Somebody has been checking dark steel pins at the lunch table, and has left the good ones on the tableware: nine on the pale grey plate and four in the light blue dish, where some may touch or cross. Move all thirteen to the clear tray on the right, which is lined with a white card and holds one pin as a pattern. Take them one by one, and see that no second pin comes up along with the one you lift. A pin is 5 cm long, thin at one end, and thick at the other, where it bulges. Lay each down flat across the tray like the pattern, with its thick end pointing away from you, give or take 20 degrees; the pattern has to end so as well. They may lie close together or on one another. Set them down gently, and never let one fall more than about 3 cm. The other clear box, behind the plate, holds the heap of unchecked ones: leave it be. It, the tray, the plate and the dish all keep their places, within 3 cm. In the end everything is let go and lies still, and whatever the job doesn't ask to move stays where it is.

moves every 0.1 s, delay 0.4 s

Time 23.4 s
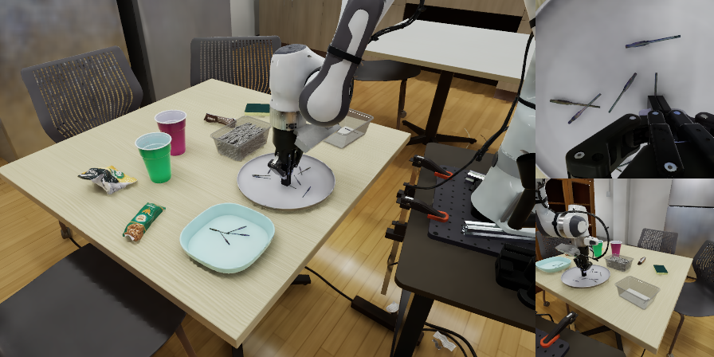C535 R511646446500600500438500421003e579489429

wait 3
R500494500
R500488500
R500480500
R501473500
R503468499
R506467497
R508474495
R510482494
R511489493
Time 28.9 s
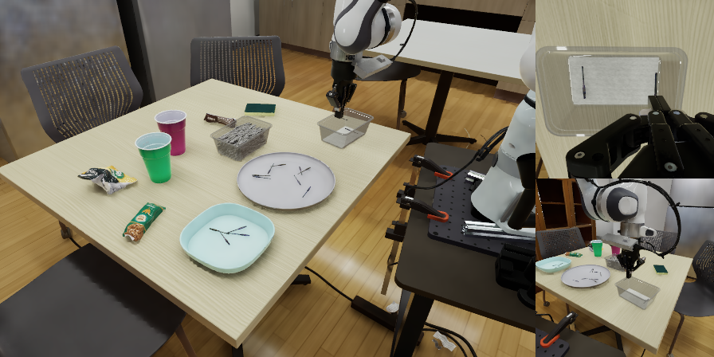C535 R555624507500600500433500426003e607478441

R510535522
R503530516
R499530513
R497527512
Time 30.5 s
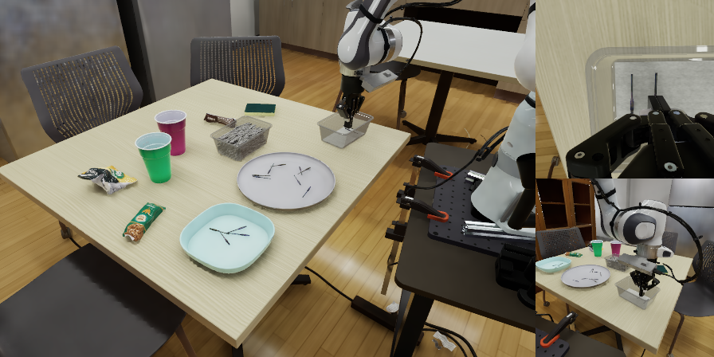C535 R564640518501600498431499427003e603488454

R498505510
R498503509
R499502509
R499502509
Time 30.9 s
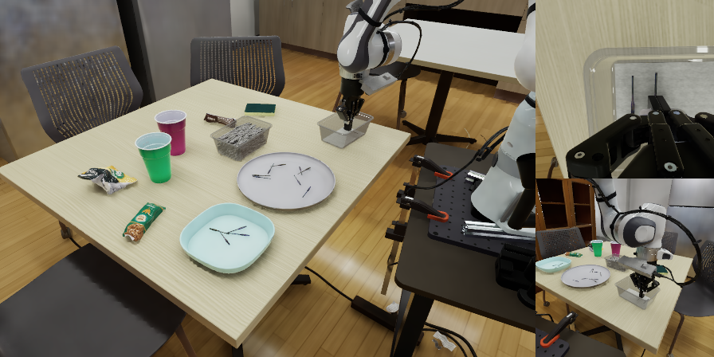C535 R564643518501600498431499427003e603489455

R499502508
R500502505
R500501503
hold
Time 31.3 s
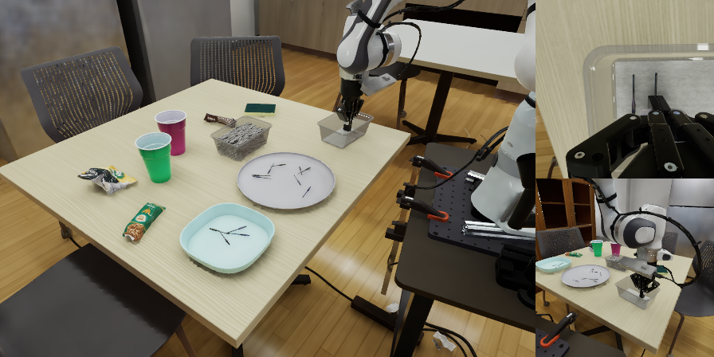C535 R564643519501600498431499427003e602490456

hold
hold
hold
R500500499500500500514
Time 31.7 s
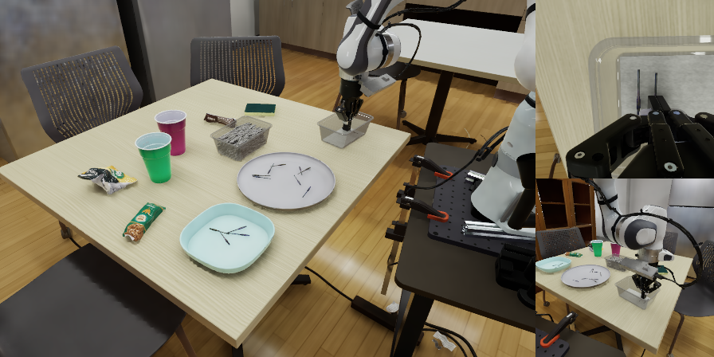C535 R564644521500600500431500427003e602491457

R500500499500500500507
R500500499500500500506
hold
hold
hold
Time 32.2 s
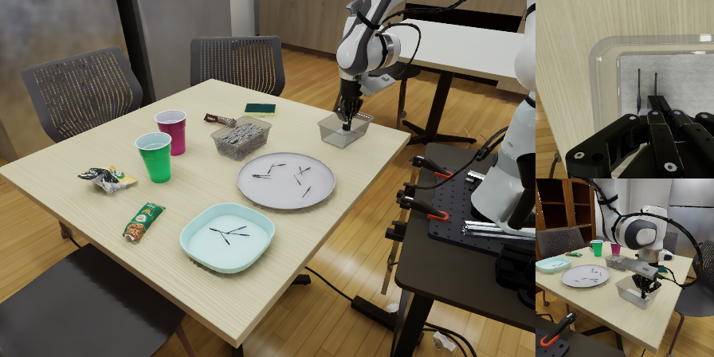C535 R564644521500600500431500427008e602491457

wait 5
R501486499
R501473499
R501460499500494500500
R502451496499487500500
R502449490499480499500
R501452485499475499500
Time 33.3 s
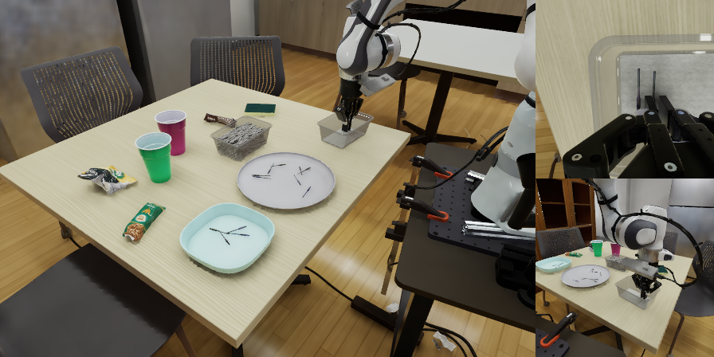C535 R564643521500600500431500427010e602490456

R498459478498473499506
R497466472498471498506
R495476468499471498500
R493483465499471497500
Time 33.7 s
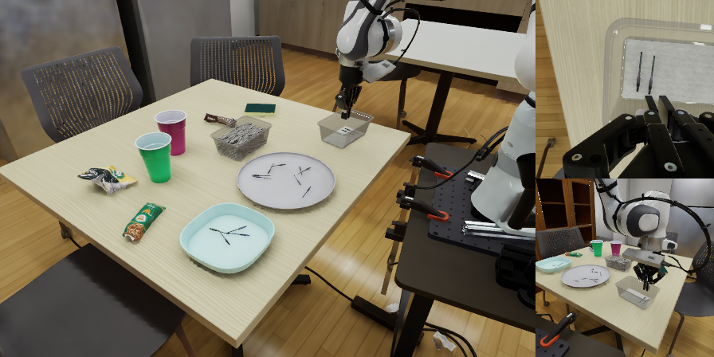C535 R562631522499600502443501418010e605485451

R492491464500471497500
R492495464500470497500
R491497465500470498500
R490498467500470498500
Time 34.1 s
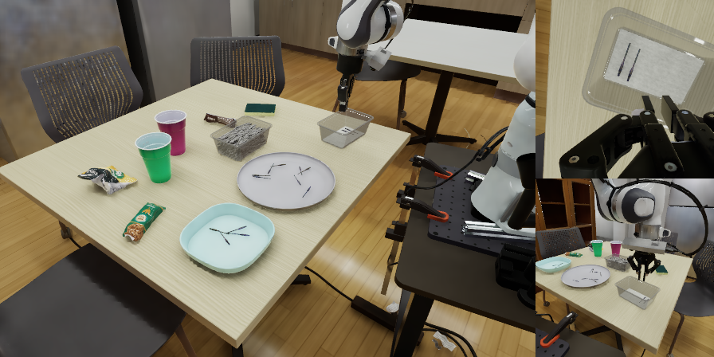C535 R558624517498600501465500406016e608480446

R489498468501471499500
R488499470502471499500
R488499470502471499500
R488499470502470499500
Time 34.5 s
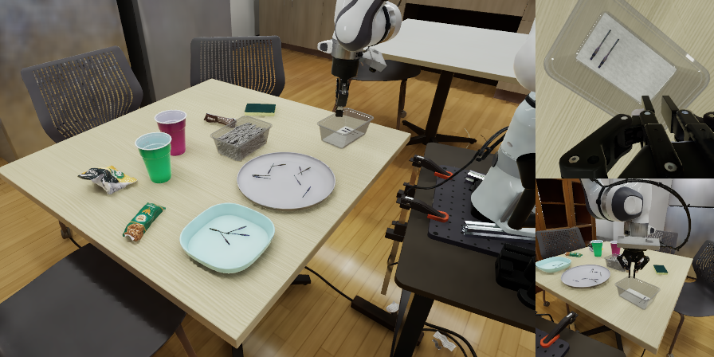C535 R552624505499600498497498400016e608478442

R487498470502470499500
R487498470502470500500
R487498470503470500500
R487498471503470500500
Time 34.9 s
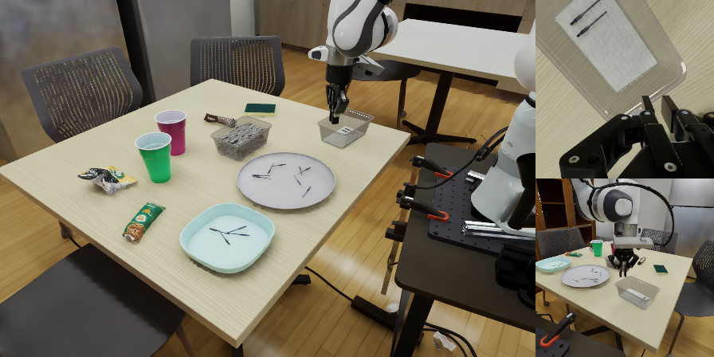C535 R547626496499600498525498403016e607478441

R487498471503471499500
R486498471502471499500
R486499471502471500500
R485500472502470500500
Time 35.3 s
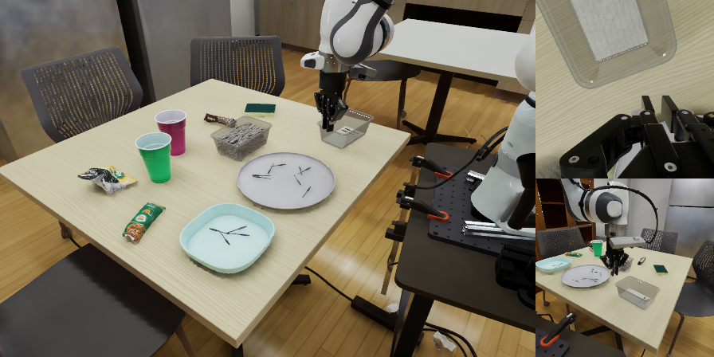C535 R542627486499600498553499415016e606478440

R486501472502470500500
R485502472502470500500
R484503472502471500500
R483504472502471500500
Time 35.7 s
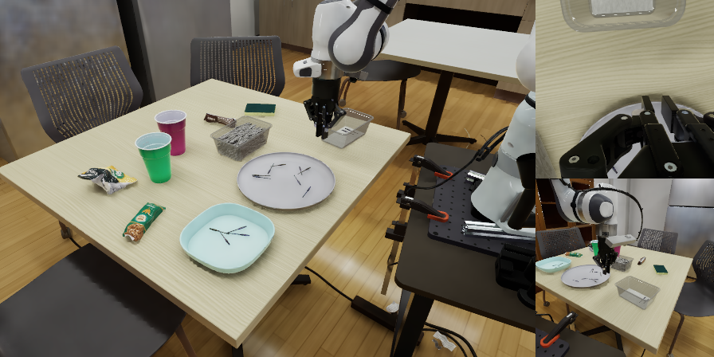C535 R536628477500600498574499433016e604478438

R482505472501471500500
R482505472501470500500
R481506473501470501500
R480507474501470501500
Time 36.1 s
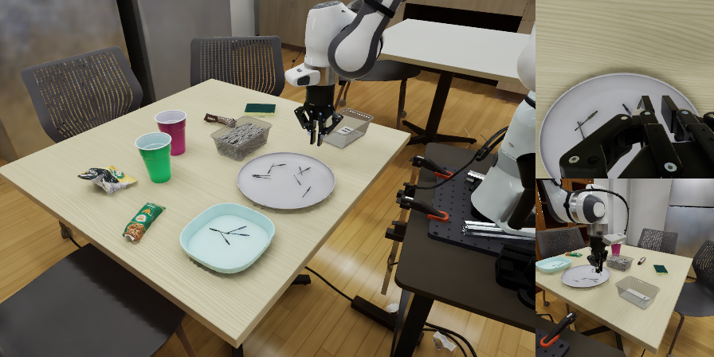C535 R532629468500600499590499457016e602478437

R480511475501471501500
R480514476501471500500
R481519480501471501500
R482521484500473501500
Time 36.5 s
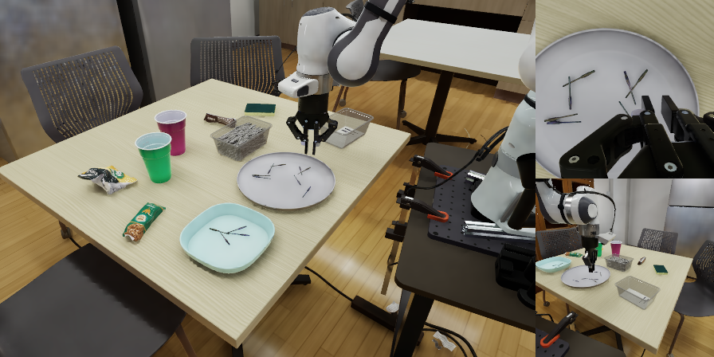C535 R527630458500600499599499485016e600479437

R485518491500480501500
R488518497500485501500
R490517501501488501500
R492516503501490501500
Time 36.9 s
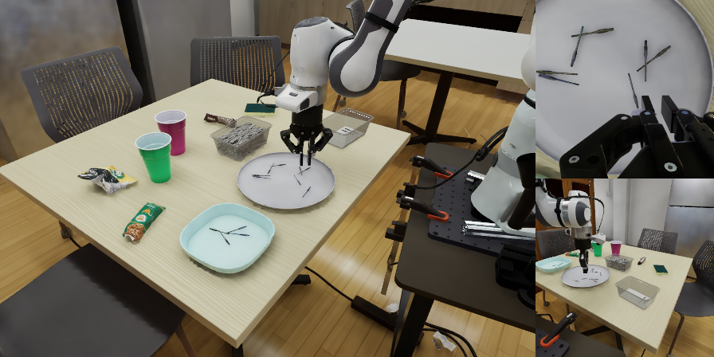C535 R523635450501600500599499514016e596482438

R493512504501493501500
R493510504501495501500
R494509505502496501500
R494510505502497501500
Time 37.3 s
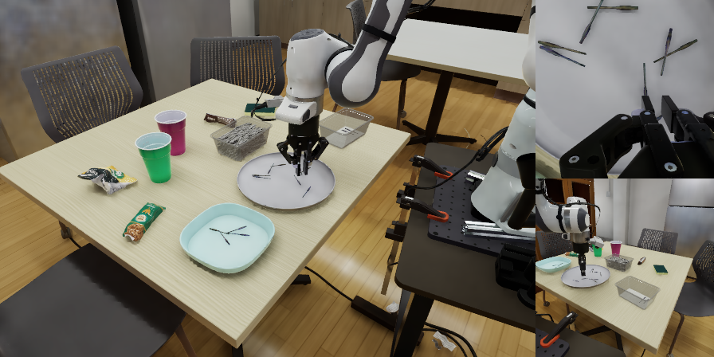C535 R522640448501600499596500526016e593485441

R495509505
R494508505
R494508505
R494506505
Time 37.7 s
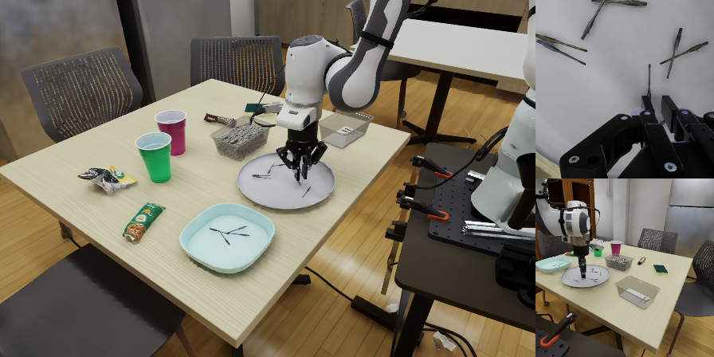C535 R521643448501600498595500530016e591487442

R495504505
R495502505
R495500505
R495500505
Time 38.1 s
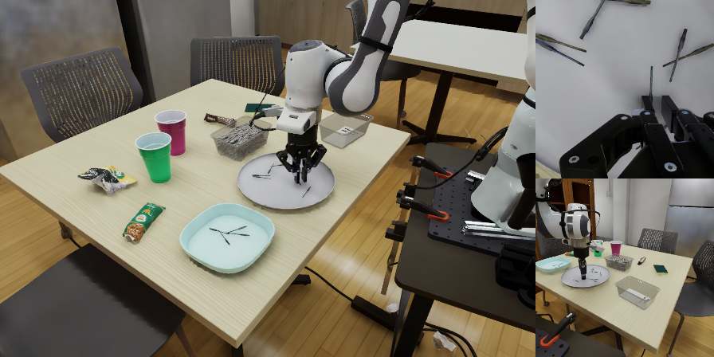C535 R521645448501600498595500531016e589488443

R495500504
R496500503
R497501502
R499501501
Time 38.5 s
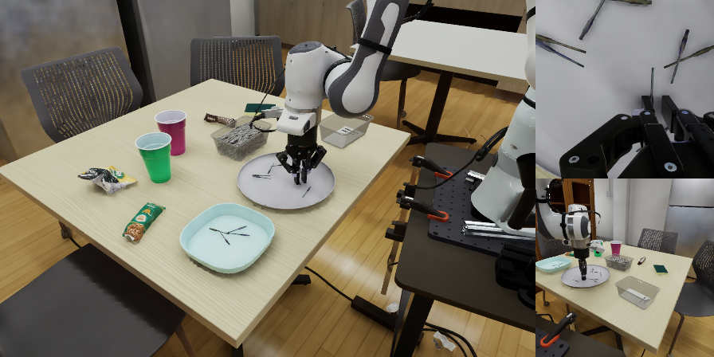C535 R521645448501600498595500531016e589489443

hold
hold
hold
hold
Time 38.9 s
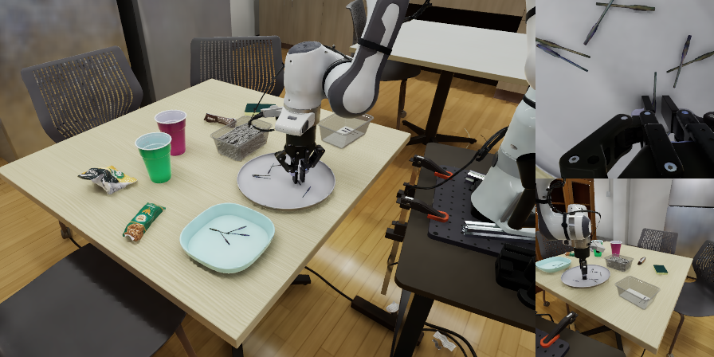C535 R520645449500600500595500531016e589489444

hold
R500500500
hold
R500500500500500500484
R500500500500500500484
R500500500500500500487
hold
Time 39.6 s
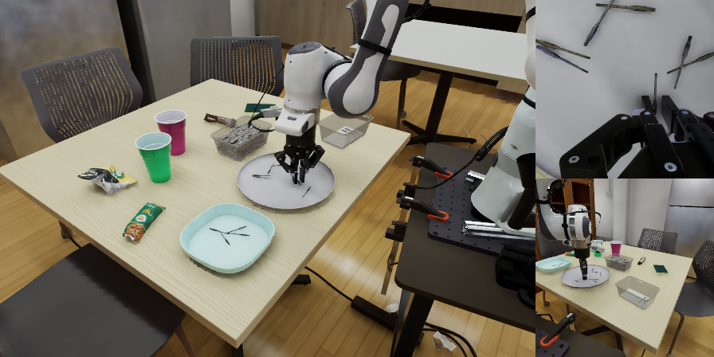C535 R520645449500600500595500531016e589489444

hold
hold
hold
hold
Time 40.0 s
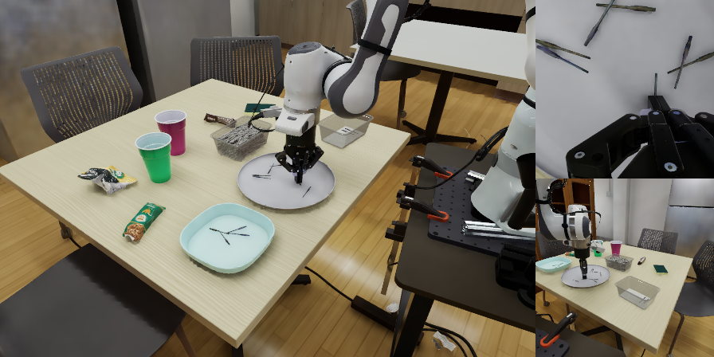C535 R520645449500600500595500531003e589489444

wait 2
R500494500
R500488500
R500480500
R501473500
R503468500
R507467499
R510474498500499497497
R513482497499499497497
R514489496499499497497
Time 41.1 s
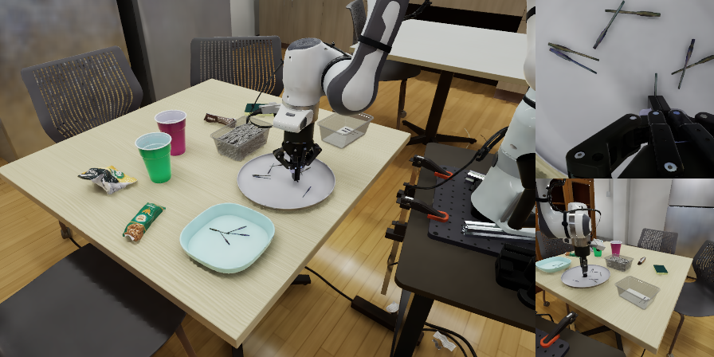C535 R517641450498600500595502530003e590488443

R513493495499499497497
R512494495499499497497
R511494496499499497497
R509493497
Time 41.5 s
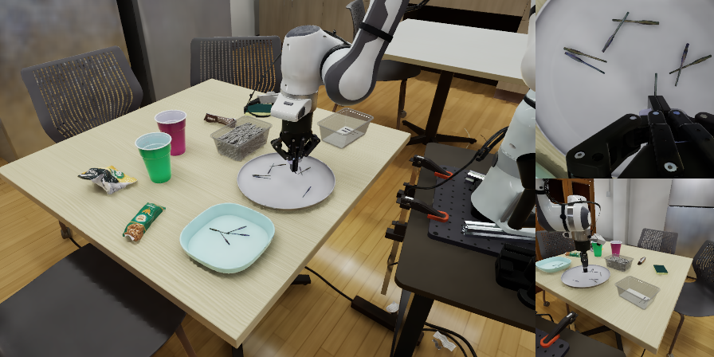C535 R517636450497600501595502530003e593485441

R506494499
R504496500
R502499500
hold
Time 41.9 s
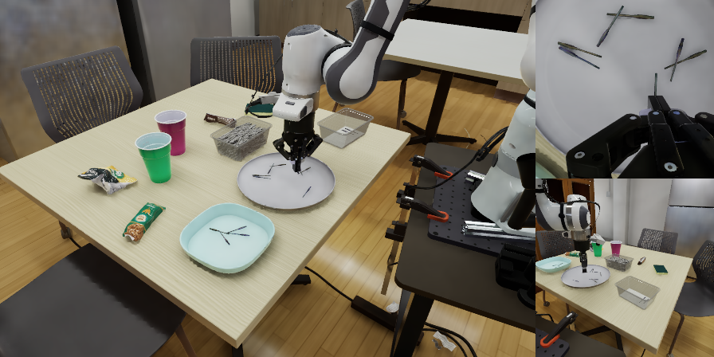C535 R519636449499600500595501530003e594484441

R499502499
R498502500
R498502500
R498501500
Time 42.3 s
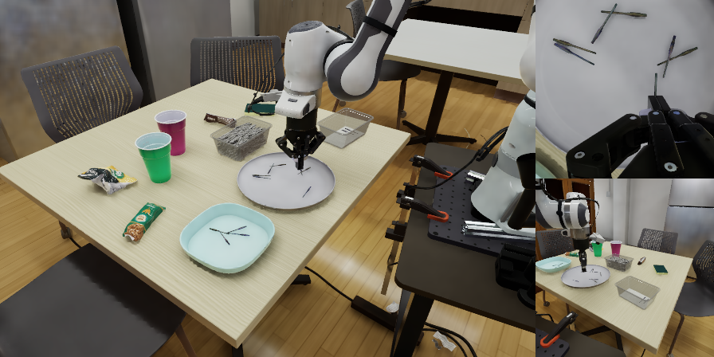C535 R520635449500600500595500531003e595483440

R498501500
R498501500
R498501500
R498501500
R503500508500508500497
R509498517500515500497
R514496525500522500497
R517494530501526500497
R519492531501528500497
R520491529502529500497
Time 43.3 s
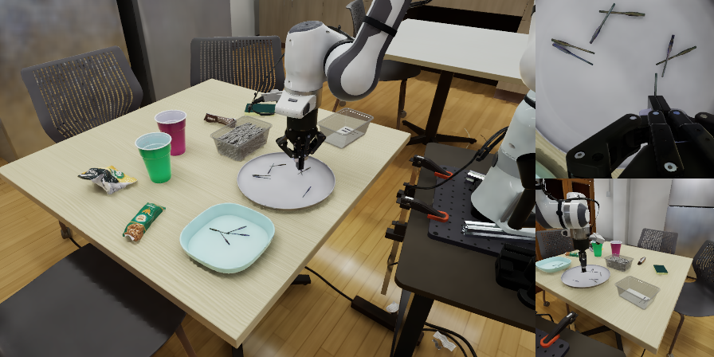C535 R521635450500600499596500526003e596483440

R521490527502530500497
R522490526502530500497
R522489526502529500497
R522489527502529500497
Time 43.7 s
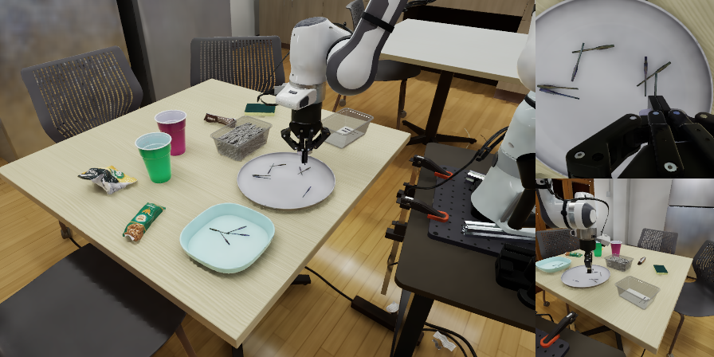C535 R525634459500600498600500501003e598482441

R522489527502529500497
R522490527502530500497
R522490526502530500497
R522490526502530500497
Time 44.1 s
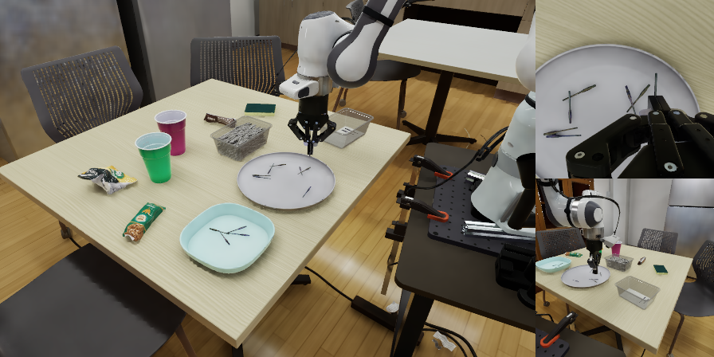C535 R530632467500600498596499472003e601481441

R522490526502529500497
R522489526502529499497
R522489526501529499497
R522489526501530499497
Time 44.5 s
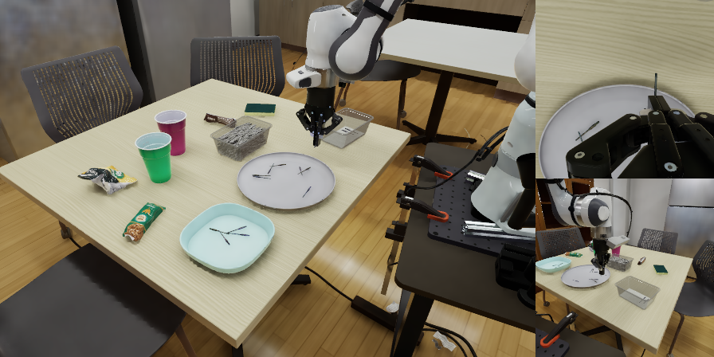C535 R534631475500600498586499449003e603479441

R522489527501530499497
R521489528501530499497
R520489528501529499497
R519489528501529499497
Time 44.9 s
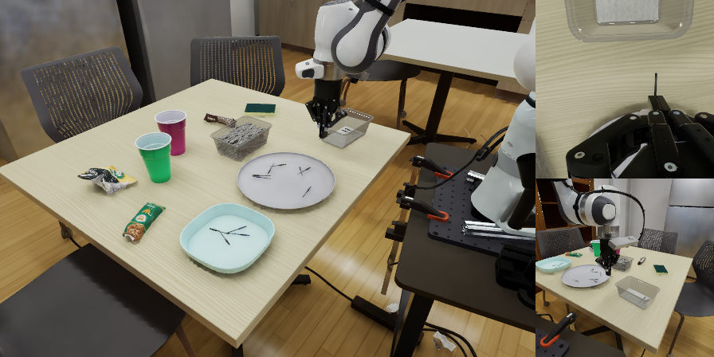C535 R541629484499600499566500425003e605478441

R518489528501529499497
R518490529501530499497
R518490529501530498497
R518490529500530498497
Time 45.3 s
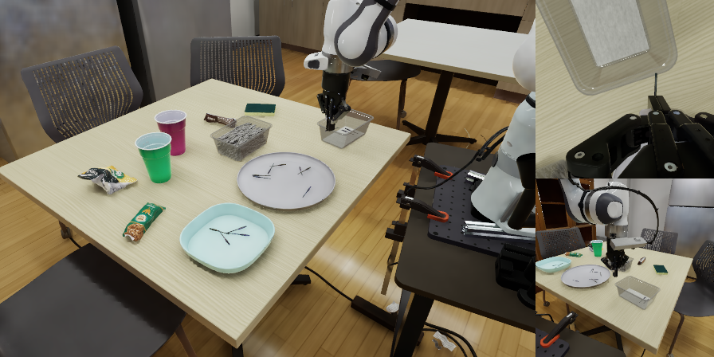C535 R546627491499600499545500411003e607478441

R518489529500530499497
R518489529500530499497
R518490529501530499497
R518491529500529499497
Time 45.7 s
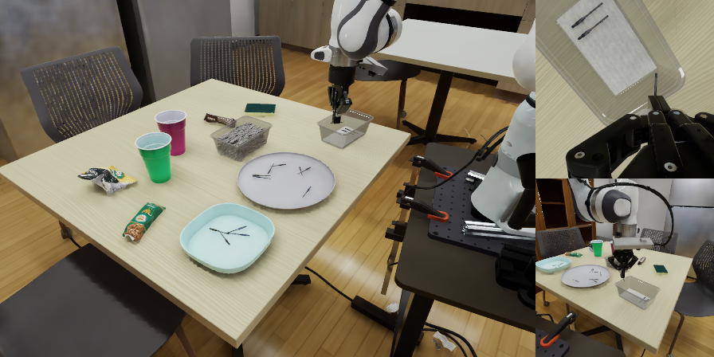C535 R552625500499600500514500401003e609478441

R518495529500529499497
R517499529500530499497
R516508527500530499497
R513517525500530499497
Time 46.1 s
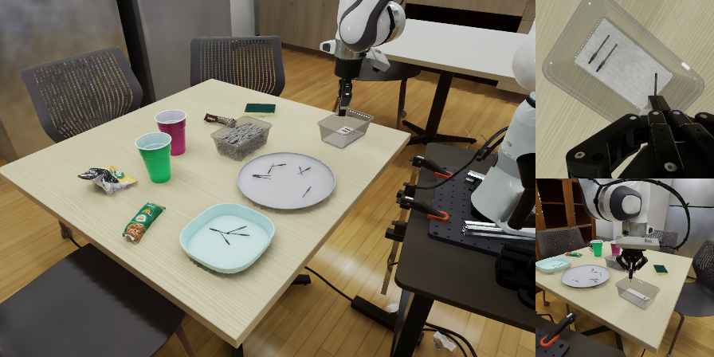C535 R557623508499600500486500401003e610478442

R509526520500530499497
R505532517500529499497
R500536513501525499497
R497535511501520499497
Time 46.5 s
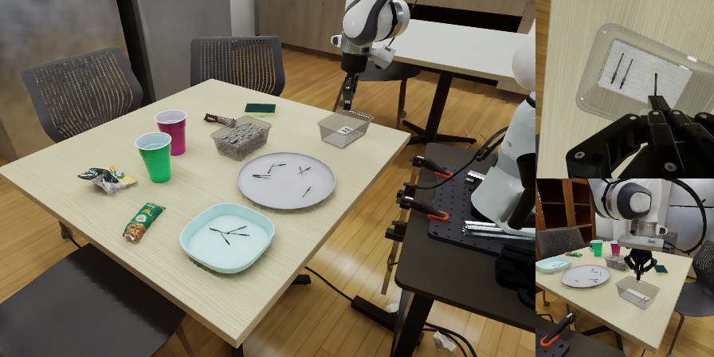C535 R562623515499600500458499409003e610479444

R496528509502514499497
R496524509502509499497
R497520509502505499497
R497517509502503500497
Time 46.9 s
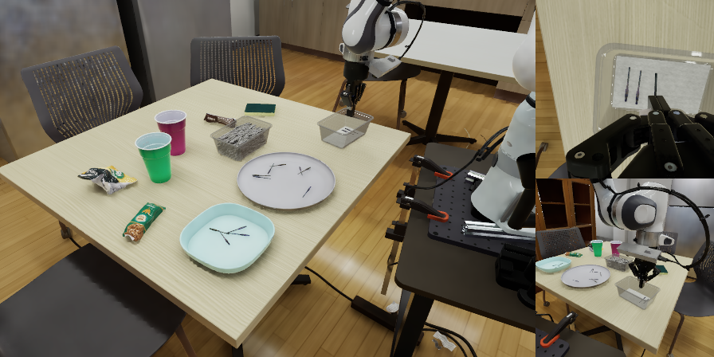C535 R565632517500600498437498422003e608483449

R498513509503502500497
R498512509503502500497
R499511508502502500497
R499511508502502499497
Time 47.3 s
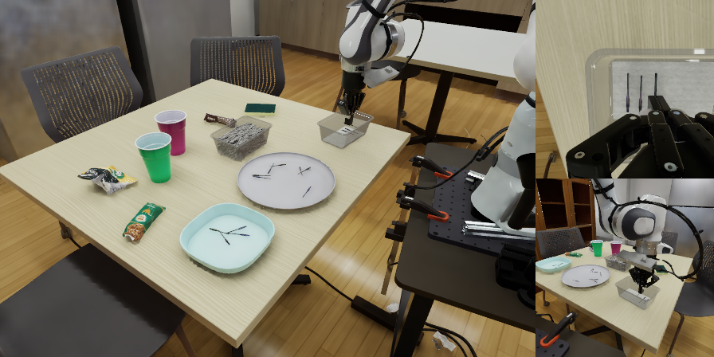C535 R564638517500600498433498426003e605486453

R499510508
R499510508503502499497
R498510508503502500497
R498508507503502500497
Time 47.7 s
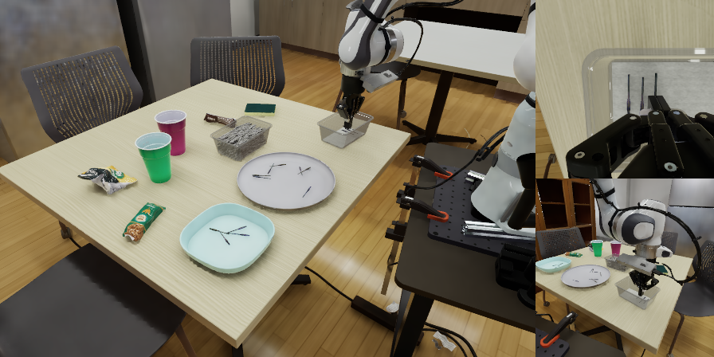C535 R564641517500600498433498426003e604488454

R498506507
R499504507
R499503507
R499503507
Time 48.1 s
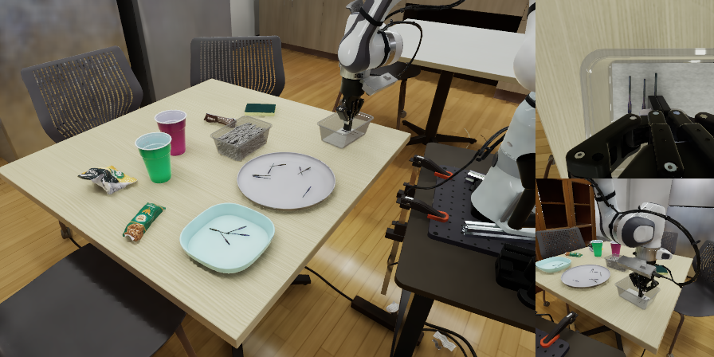C535 R564642517500600498432498426003e603489455

R499503506
R499502504
R499502502
hold
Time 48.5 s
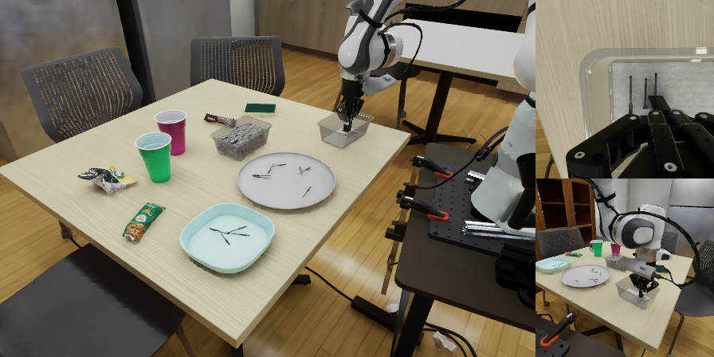C535 R564643518499600499432499427003e603489456

hold
hold
hold
hold
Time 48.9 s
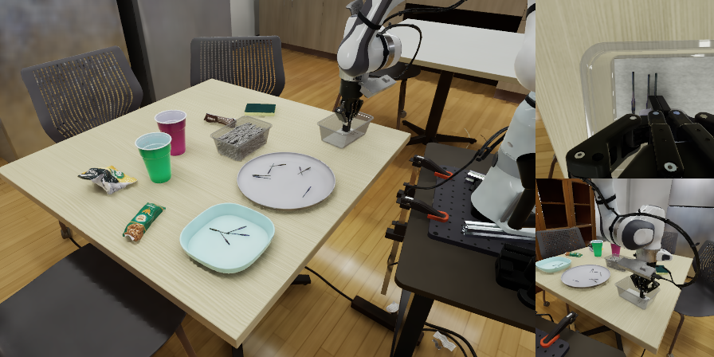C535 R563644519500600500431500428003e602490456

R501499499500499499514
R501499499500499499507
R501499499500499499506
hold
hold
